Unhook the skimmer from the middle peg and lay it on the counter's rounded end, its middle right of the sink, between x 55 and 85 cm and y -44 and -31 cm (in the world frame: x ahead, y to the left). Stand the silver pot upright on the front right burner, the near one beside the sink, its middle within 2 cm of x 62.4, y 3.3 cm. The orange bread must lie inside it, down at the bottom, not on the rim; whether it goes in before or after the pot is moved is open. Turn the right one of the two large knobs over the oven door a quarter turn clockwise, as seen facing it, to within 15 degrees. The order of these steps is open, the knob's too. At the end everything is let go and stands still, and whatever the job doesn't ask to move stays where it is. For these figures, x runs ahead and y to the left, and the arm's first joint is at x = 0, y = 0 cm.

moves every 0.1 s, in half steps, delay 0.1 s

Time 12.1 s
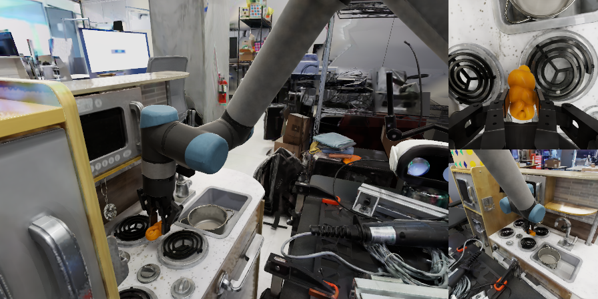C521 R460602380489599505585512449034

R565438543
R537462523
R520478512
R509486505
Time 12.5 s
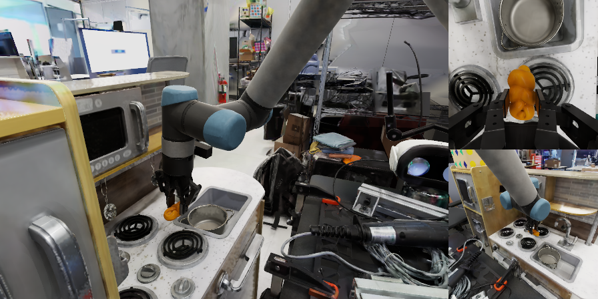C521 R469594386490599505585511448034

R504490501
R502492501
R500494500
hold
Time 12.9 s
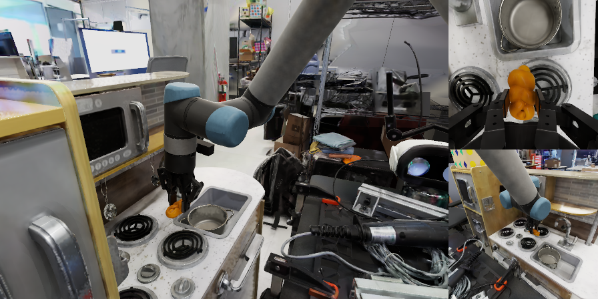C521 R470593386490599505585511448034

hold
hold
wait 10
R527546561499500498490
R587626667496500491490
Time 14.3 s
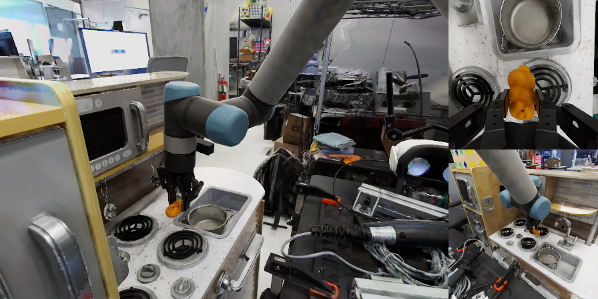C521 R470593387490599505585511448034

R586622662496500491490
R614648691495500488490
R589610638496500493490
R563576594497500495490
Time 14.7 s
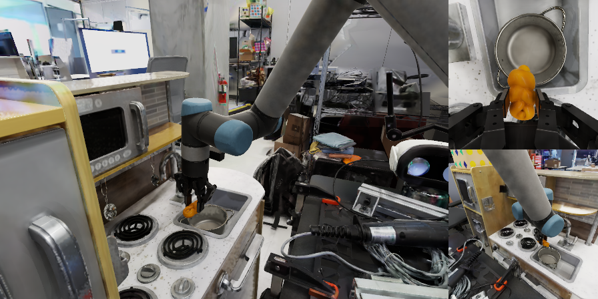C521 R479606405494600504585507448034

R539544554
R522522527
R511510513
R506504508
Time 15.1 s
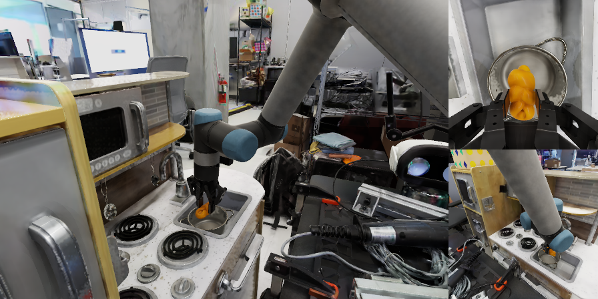C521 R485614413495600503585505448034

R503500503
hold
hold
hold
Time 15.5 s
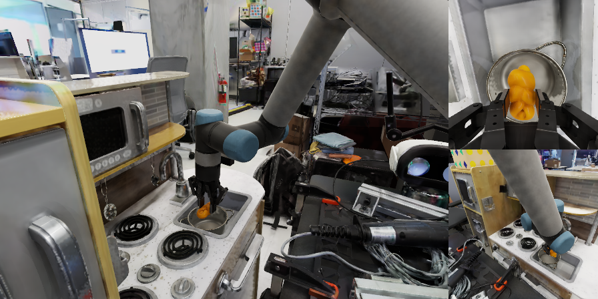C521 R485614414495600503585505448034

hold
R499510498
R499520498
R501530496
R501536496
R501538496
R501536496
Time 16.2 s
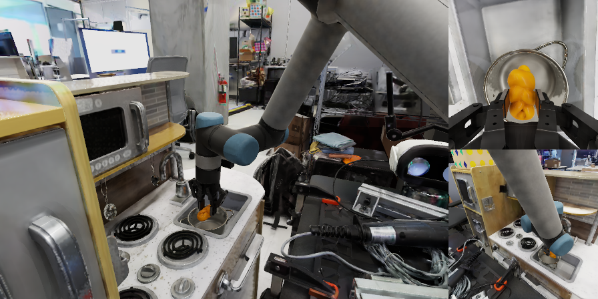C521 R485617414495600503585505448034

R499532498
R499530498
R499528498
R499526498
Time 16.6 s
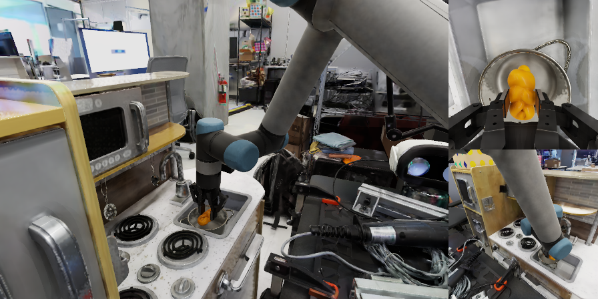C521 R486621413495600503585505448034

R499524498
R499522498
R499520498
R499518498
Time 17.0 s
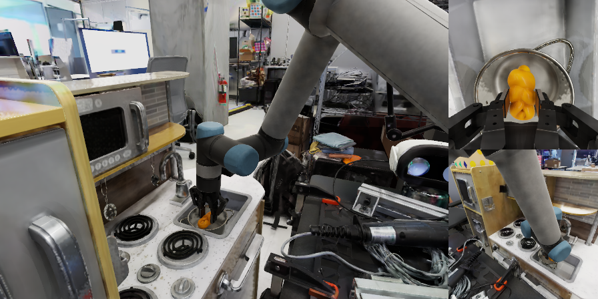C521 R486623413495600503585505448034

R499516498
R499514498
R499514498
R501514498
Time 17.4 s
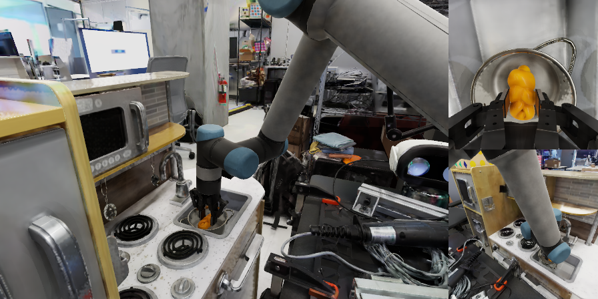C521 R486625413495600503585505448034

R501512498
R499512498
R498510499
R498510499
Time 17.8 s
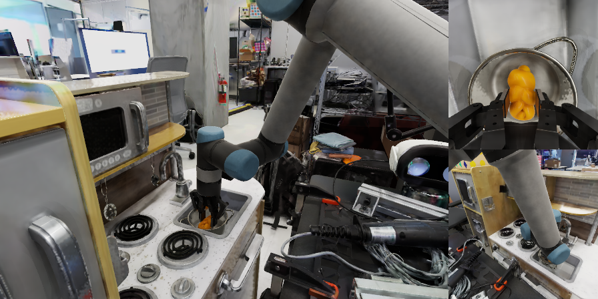C521 R486626413495600503585505448034

R498510499
R499510498
R499512498
R501512498
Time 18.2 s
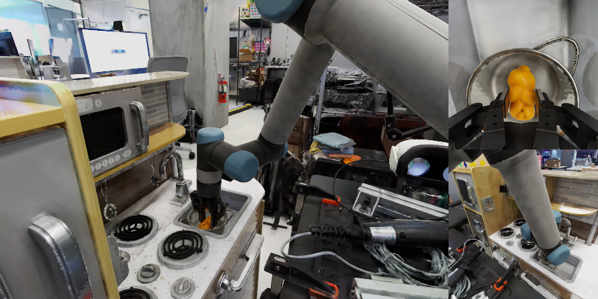C521 R486627413495600503585505448034

R501512498
R499510498
R498508499
R498506499
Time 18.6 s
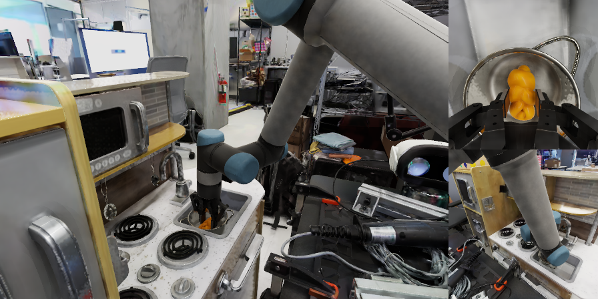C521 R486628413495600503585505448034

R498504499
hold
hold
R498502499500500500514
R500500500500500500509
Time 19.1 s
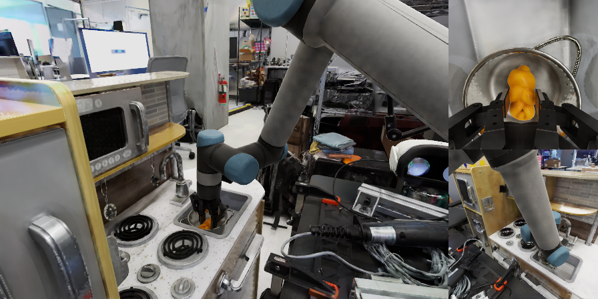C521 R486629413495600503585505448034

R500498500500500500509
R500498500500500500509
R500470500502492501509
R500442500506486502500
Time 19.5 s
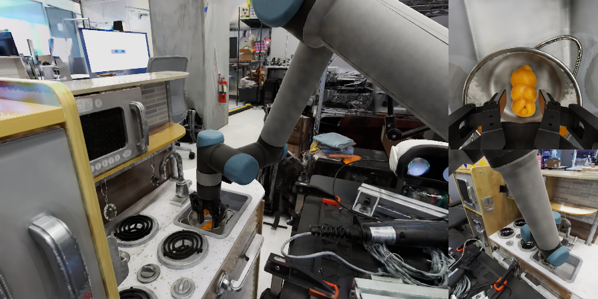C521 R486629413495600503585505448043

R501414490510474503500
R501394482515464504500
R500396463517454505500
R500406446521448506500
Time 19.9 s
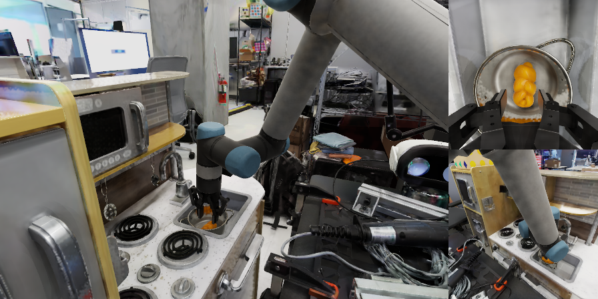C521 R486621412494600505590508457043

R500416434523446506500
R500424425523444506500
R499428421523444506500
R499430419523444506500
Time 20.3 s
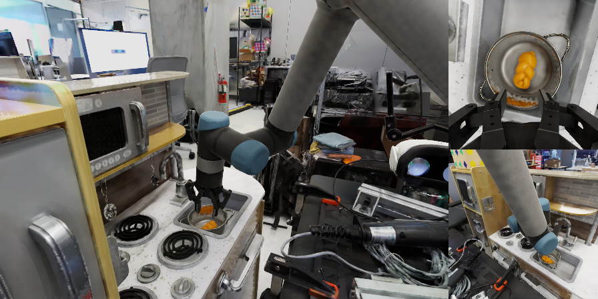C521 R486611404490599512597513478043

R500432417523444506500
R500432417523444506500
R500432417523444506500
R500432417523444506500
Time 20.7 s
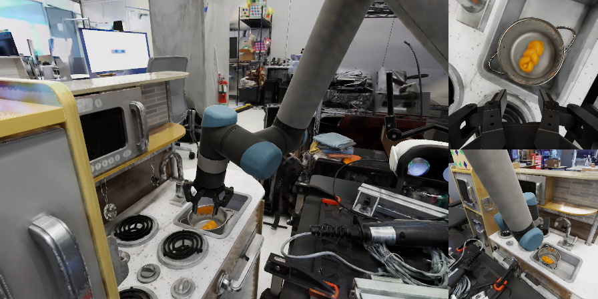C521 R485604395484597518599516502043

R500432417523444508500
R498432417523444508500
R498432417523444508500
R498432417523444506500
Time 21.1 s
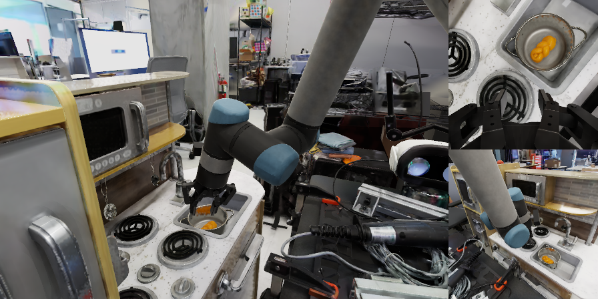C521 R485596385476594523595518527043

R499448435519456505500
R499462456514470504500
R501476473508482502500
R501486488504490501500
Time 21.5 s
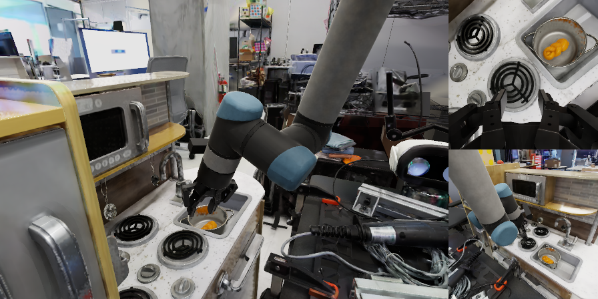C521 R485590377469592525587517545043

R502490494
R501492496
R501494498
R500496500
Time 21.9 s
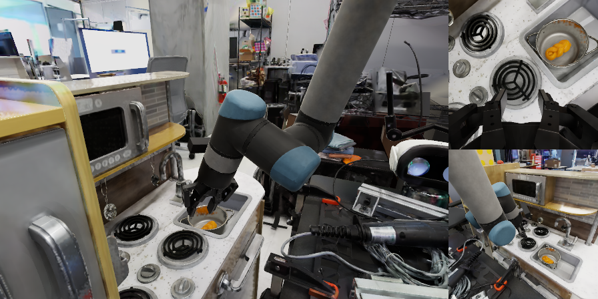C521 R485589375468592525586516548043

hold
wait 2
R493502504501500502500
R467500516506496508500
R431498531514488516500
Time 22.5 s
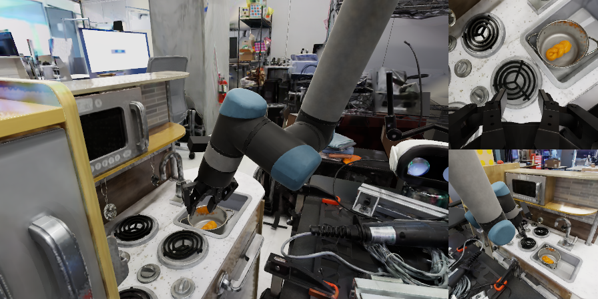C521 R485588375468591525586517549043

R392494545524480525500
R356492558534470534500
R327488563544464543500
R311486562553458550500
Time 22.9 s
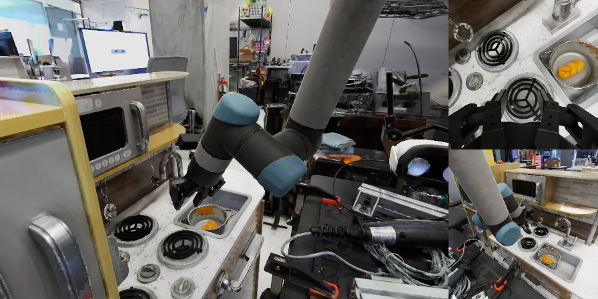C521 R473587380457585530580520557043

R307484553560454552500
R315484539566454553500
R332486523570456554500
R357490507571460552500
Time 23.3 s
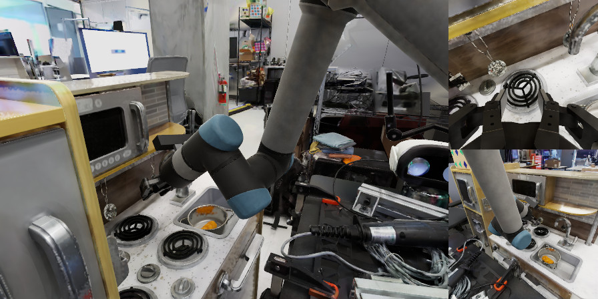C521 R450584388434565538563520575043

R384494491567464550500
R412498480561470544500
R438502477553476535500
R459506476539484525500
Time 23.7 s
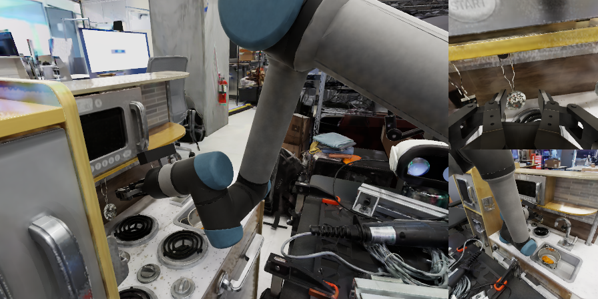C521 R435582388417538541547508588043

R476508483524490517500
R489510489514494510500
R494510492507496504500
R499510496
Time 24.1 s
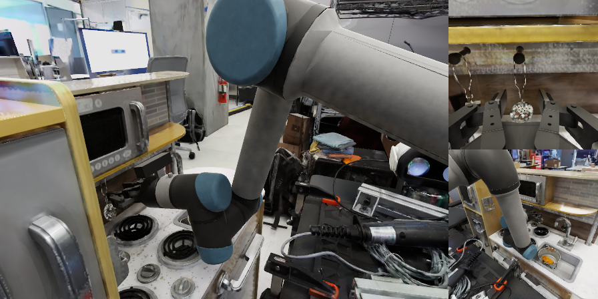C521 R431582386412525541542501591043

R499510498
R501510498
R501508498
R500506500
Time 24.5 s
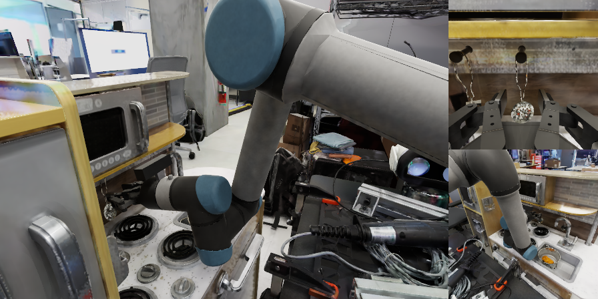C521 R431583386412524540541500591043

hold
hold
hold
hold
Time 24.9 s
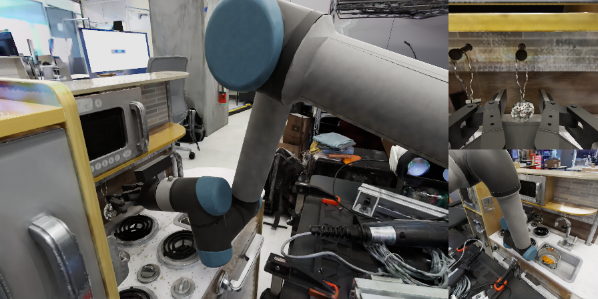C521 R431583385412524540541500591043

hold
R493498504
R484498506499502502500
R479498509
R475500510
R475500510
R476502510501502502500
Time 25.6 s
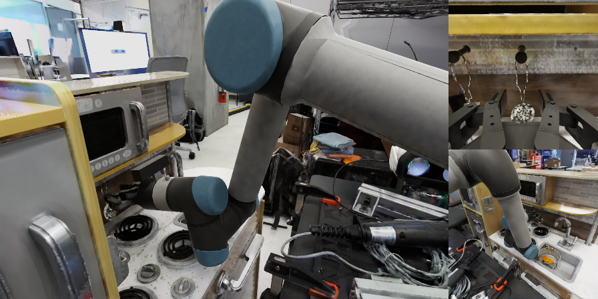C521 R428583386412524541542500591043

R479502509
R481502507
R483502508
R484502506
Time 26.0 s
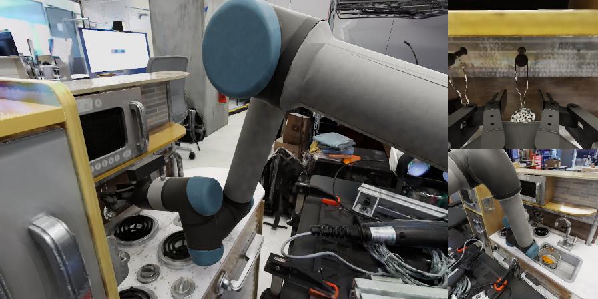C521 R426583388412523541542500591043

R486502506
R486502505499502502500
R488502505
R488502505
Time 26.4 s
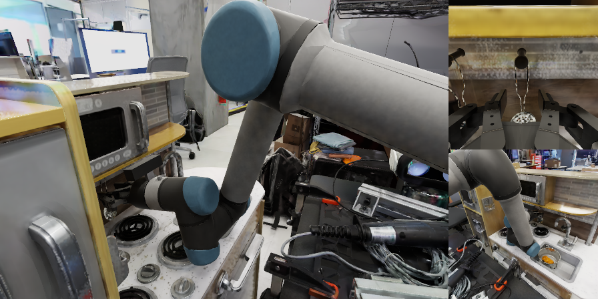C521 R424583388412522542543500590043

R491500504
R491500504
R491500504
R491502504
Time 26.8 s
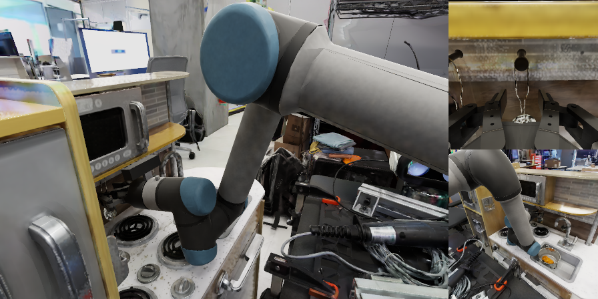C521 R423583389412522542543500590043

R491502504
R493502502
R493502502501500502500
R493502502
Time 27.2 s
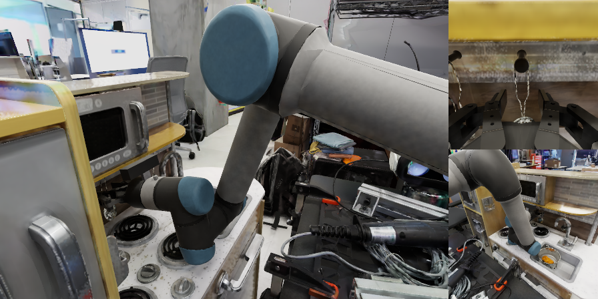C521 R422583389412522542543500590043

R493502502
R493500504
R493500504
R495500503
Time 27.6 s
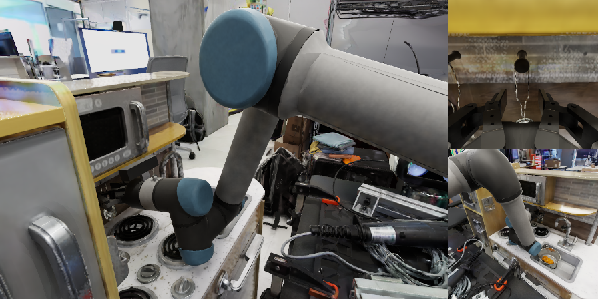C521 R421583390412521542543500590043

hold
hold
hold
hold
R500502500500500500460
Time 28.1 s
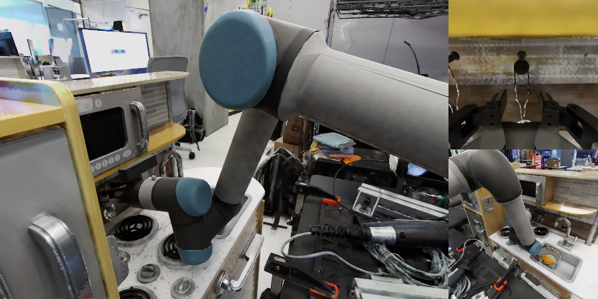C521 R420583390412521542543500590043

R500500500500500500460
R500500500500500500460
hold
R500500500500500500469
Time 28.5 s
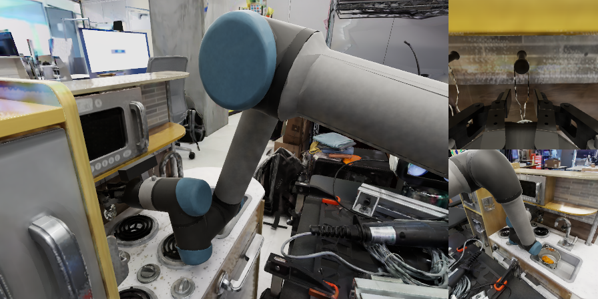C521 R420583390412521542543500590024

R500500500500500500483
R500500500500500500482
R500500500500500500482
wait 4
R500496500
R500492500
R505490497
R510486494
R512486493
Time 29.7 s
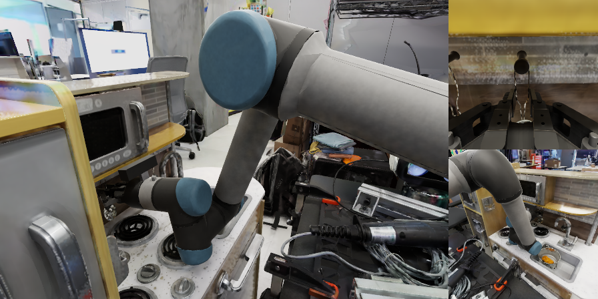C521 R420583390412521542543500590018

R515488492
R517490492
R517492492
R517492492
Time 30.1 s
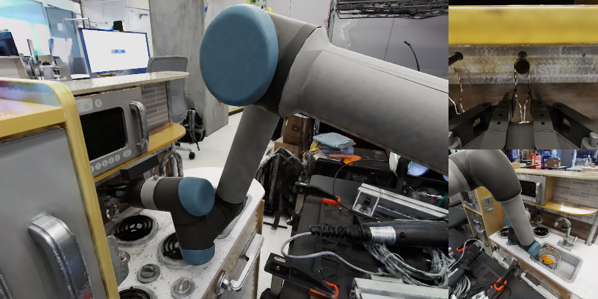C521 R422583389412521542543500590018

R516492494
R516494494
R514494495
R514494495
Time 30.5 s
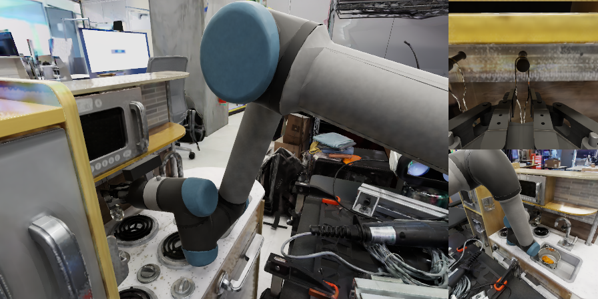C521 R424582388412521542543500590018

R512496495
R511494497
R509494496
R509494496
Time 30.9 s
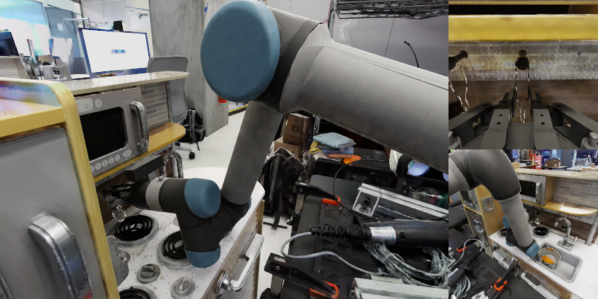C521 R425582387412521542543500590018

R509494496
R509492498
R507490498
R506490500
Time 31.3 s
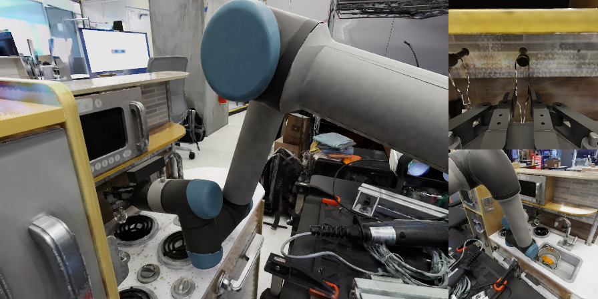C521 R426583387412521542543500590018

R506490500
R508488500
R508488500
R508488500
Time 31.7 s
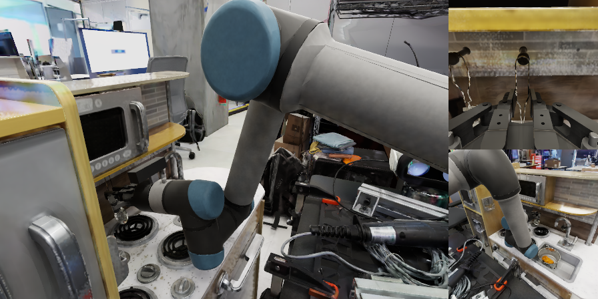C521 R427583386412521542543500590018

R506488500
R504488501
R502488501
R501488502
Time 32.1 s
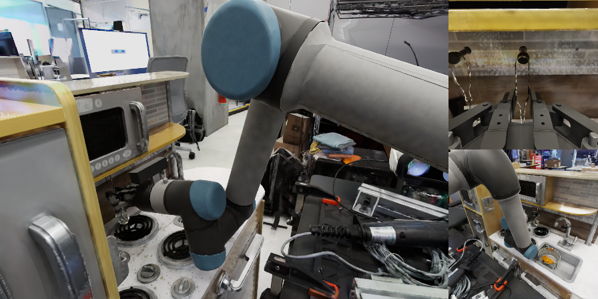C521 R428583386412521542543500590018

R501490502
R499492502
R499496502
hold
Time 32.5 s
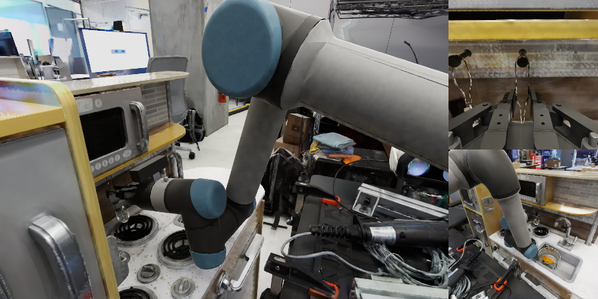C521 R428582386412521542543500590018

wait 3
R504502507499502496490
R521502529498504485490
R547504556496506468490
R584508585493506450490
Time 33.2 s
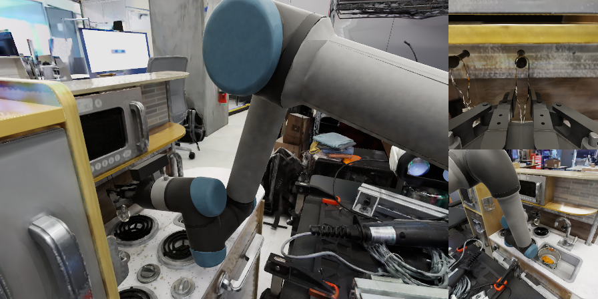C521 R429582387412523543544499590018

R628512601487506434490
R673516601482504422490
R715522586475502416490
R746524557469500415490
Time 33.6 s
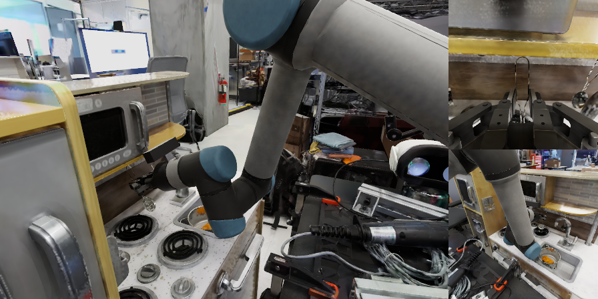C521 R442583399422545544545492589018

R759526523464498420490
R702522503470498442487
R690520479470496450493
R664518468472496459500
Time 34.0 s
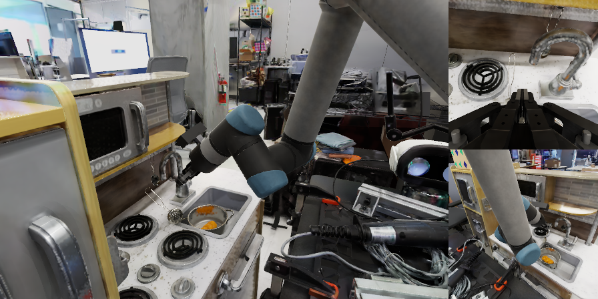C521 R470585405441573536542489590001

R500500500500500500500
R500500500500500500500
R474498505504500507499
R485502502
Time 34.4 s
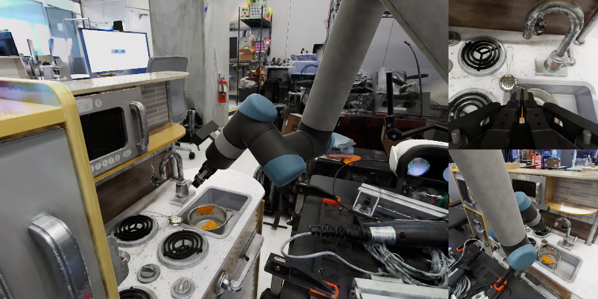C521 R479586404447578532540490591001

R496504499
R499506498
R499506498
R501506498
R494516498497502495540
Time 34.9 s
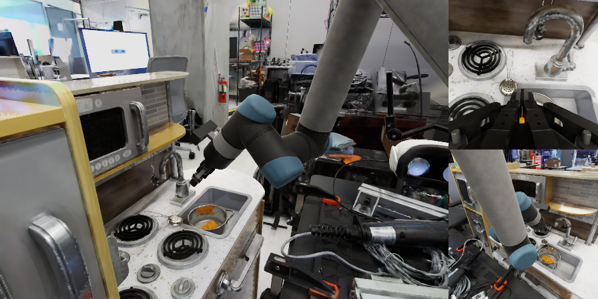C521 R477585404446577532540490591001

R488526497494502492540
R482534497491502489540
R478540496489502487540
R480538497489502487540
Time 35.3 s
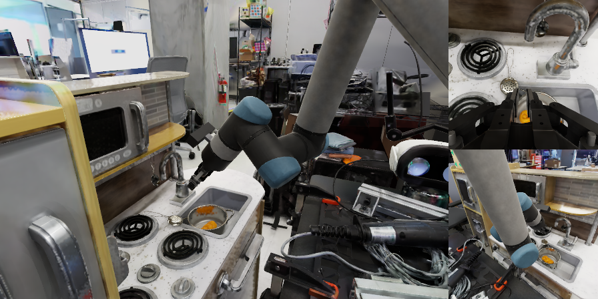C521 R476588404448579531540491591020

R478540496489502487536
R478540498489502487523
R476542498489502487523
R476542498488502484515
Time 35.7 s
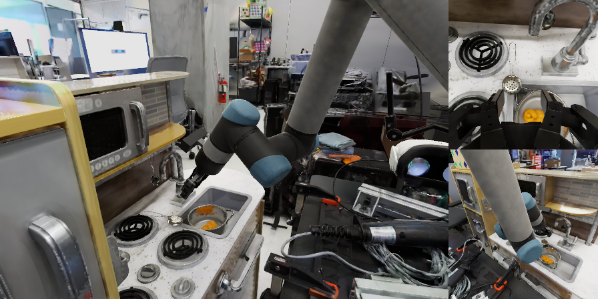C521 R474592403452583528541493591055

R476544498488502484500
R476544496488502484500
R476544496488502484500
R482534497491500489500
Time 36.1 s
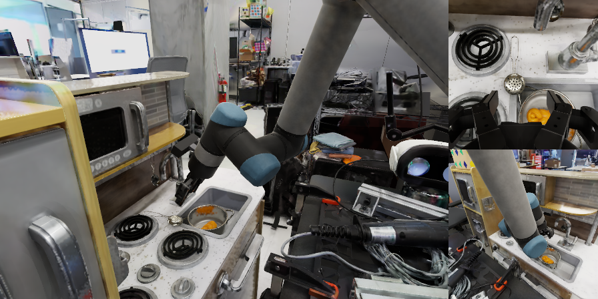C521 R471597403458587524541495591064

R482534497491500489500
R480536497491500489500
R480538497489502487500
R478540496489502487500
